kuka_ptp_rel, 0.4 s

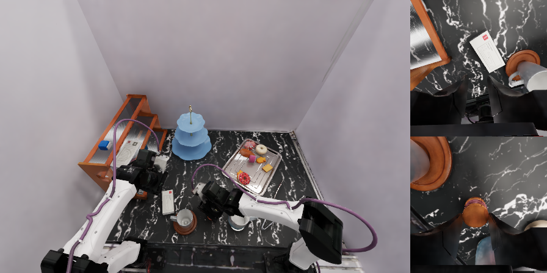R joints 60 97 61 -26 -1 0, 182 16 51, 22 40 -89, 87 -49 -1, 41. L joints -8 67 60 -59 3 8, 233 264 154, 39 -12 -91, -30 -95 0, 33. Camera -77 50 847, 68 1 -74, 4 -100 2

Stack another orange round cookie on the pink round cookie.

R: PTP_REL {A1 0.06, A2 2.17, A3 0.42, A4 -0.12, A5 0.17, A6 0.01}
R: GRIP(0.0)
L: GRIP(33.9)
